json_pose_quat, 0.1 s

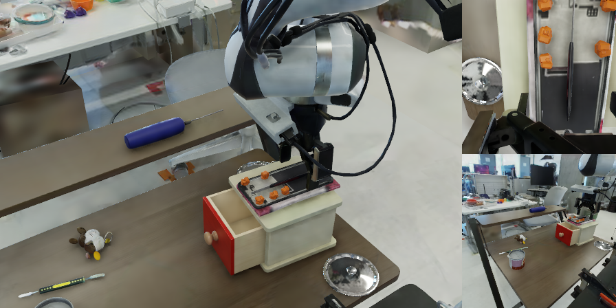R 580 -213 139, -1 0 -100, 100 -6 -1, 86. Camera 23 259 732, 68 -41 -60, -51 -86 0
{"arm": {"position": [0.580, -0.213, 0.139], "rotation": [0.003, -0.728, -0.686, 0.001], "gripper": 0.086}}

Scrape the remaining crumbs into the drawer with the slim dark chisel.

{"arm": {"position": [0.580, -0.214, 0.139], "rotation": [0.002, -0.727, -0.687, 0.002], "gripper": 0.081}}
